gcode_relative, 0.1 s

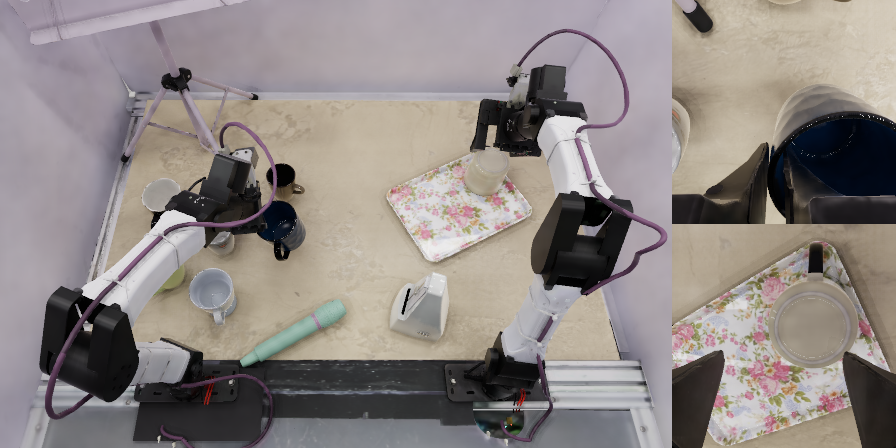R 471 -334 150, 56 11 -82, -3 -99 -15, 86. L 299 170 124, 54 -20 -82, -2 -97 23, 8. Camera -152 18 966, 47 -1 -88, 0 -100 0

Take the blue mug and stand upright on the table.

T1 G91 G1 X2.2 Y-1.9 Z-0.9 A-1.1 B0.2 C0.1 S86.4
T2 G91 G1 X-1.4 Y1.9 Z-2.8 A1.1 B0.1 C0.1 S0.0
